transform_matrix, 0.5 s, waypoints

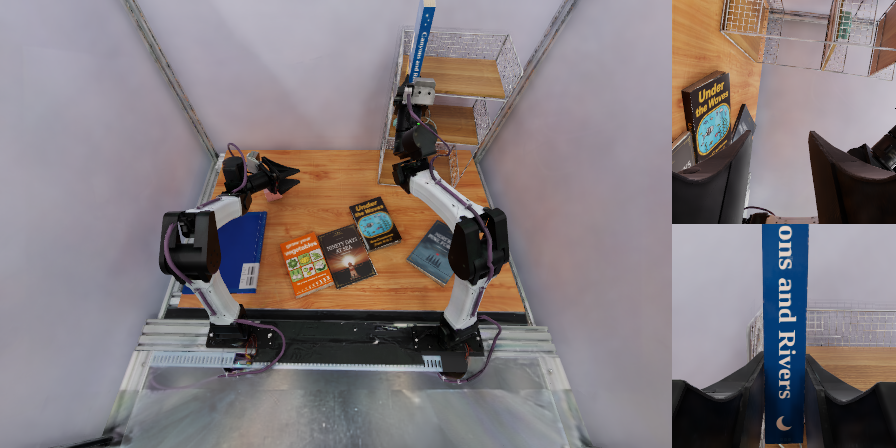R 549 -170 468, 81 -10 58, -14 -99 2, 22. L 465 164 195, 64 -74 -21, 14 -15 98, 38. Camera -114 11 864, 51 2 -86, 2 -100 -1
right matrix: -0.571 -0.136 0.809 0.549 0.096 -0.990 -0.099 -0.170 0.815 0.021 0.579 0.468; gripper: 0.022
left matrix: 0.757 0.144 0.637 0.465 0.653 -0.146 -0.743 0.164 -0.014 0.979 -0.205 0.195; gripper: 0.038

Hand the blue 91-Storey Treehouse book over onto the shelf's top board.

right matrix: -0.625 -0.127 0.771 0.591 0.078 -0.992 -0.099 -0.165 0.777 -0.002 0.629 0.471; gripper: 0.000
left matrix: 0.758 0.143 0.636 0.465 0.652 -0.146 -0.744 0.164 -0.013 0.979 -0.204 0.195
